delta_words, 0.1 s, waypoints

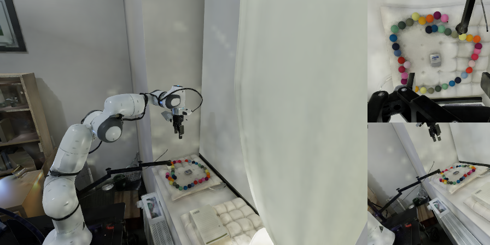R -39 495 1082, -1 100 4, -37 -5 93, 86. Camera 896, 0 34 94, 100 0 0

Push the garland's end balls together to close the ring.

R right 1 away 2 tipaway 0 open 1
